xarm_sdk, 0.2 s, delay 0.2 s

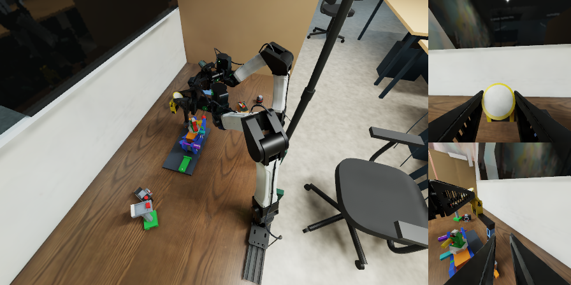R 451 -199 250, 63 77 0, 77 -63 9, 23. L 448 -39 296, 100 4 7, 4 -100 -4, 46. Camera 117 508 782, 19 -59 -79, -95 -31 0
right.set_servo_cartesian([451.1, -199.3, 250.1, 91.0, -84.7, 139.7])
right.set_gripper_position(205)
left.set_servo_cartesian([448.2, -38.5, 295.7, -31.1, -85.0, -146.6])
left.set_gripper_position(408)

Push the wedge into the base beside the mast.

right.set_servo_cartesian([451.1, -199.1, 250.4, 91.1, -84.8, 139.7])
right.set_gripper_position(208)
left.set_servo_cartesian([435.6, -38.1, 263.6, -160.7, -86.3, -17.5])
left.set_gripper_position(385)
